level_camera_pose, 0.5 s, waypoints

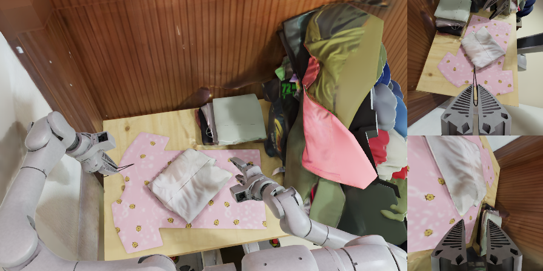R 116 1188 581, -33 67 67, -30 -75 59, 66. L -316 1093 530, 29 95 9, 30 0 -95, 10. Camera 1303, 0 85 52, 100 1 0
R529797395467567567470425559066 L421773382529595509530500405010

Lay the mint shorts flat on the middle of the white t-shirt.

R540801421487568572488427567066 L421773382529595509530500405005
